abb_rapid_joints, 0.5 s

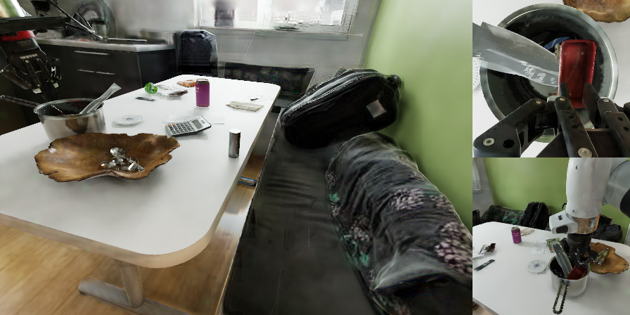R joints 20 16 17 -131 -35 144 -34, 441 297 143, 18 -20 -96, -97 -18 -15, 22. Camera 260 -494 331, 70 53 -49, 63 -78 6
MoveAbsJ [20.4,15.5,17.3,-130.7,-35.2,143.6,-34.4], vmax, fine, tool0;
g_MoveTo 21.9;

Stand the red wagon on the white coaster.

MoveAbsJ [21.0,18.9,15.6,-128.9,-38.7,145.6,-32.7], vmax, fine, tool0;
g_MoveTo 21.7;
